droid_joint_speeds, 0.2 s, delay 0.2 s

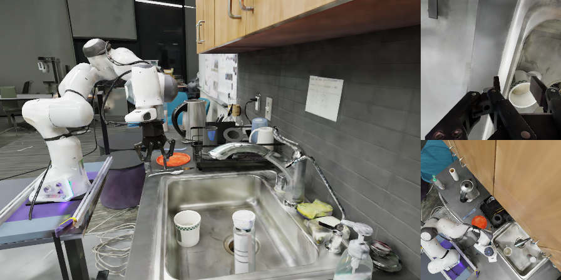R joints -106 -58 75 -149 63 119 8, 361 -236 218, 6 -13 -99, 99 13 4, 45. Camera 374 -1026 556, 20 93 -30, 98 -21 -1

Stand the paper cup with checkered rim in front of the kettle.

[-0.54, 0.54, 0.29, 0.24, -0.05, 0.33, -1.53, 0.49]
